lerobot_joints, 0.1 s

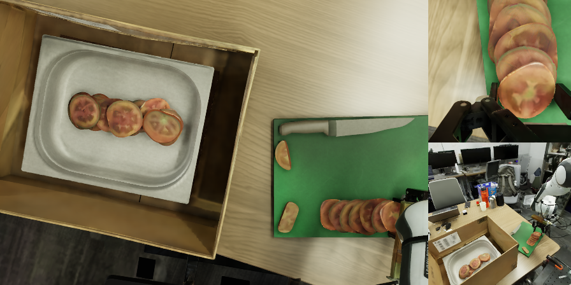R joints -24 35 -11 -122 31 139 27, 420 -249 33, -6 34 -94, 100 4 -4, 64. Camera 670 83 1256, -13 4 -99, 15 -99 -6
{"j1.pos": -23.6, "j2.pos": 35.2, "j3.pos": -11.3, "j4.pos": -121.8, "j5.pos": 31.2, "j6.pos": 138.7, "j7.pos": 26.7, "grip.pos": 76}

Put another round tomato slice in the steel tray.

{"j1.pos": -23.5, "j2.pos": 35.0, "j3.pos": -11.5, "j4.pos": -121.6, "j5.pos": 30.8, "j6.pos": 138.2, "j7.pos": 26.7, "grip.pos": 77}
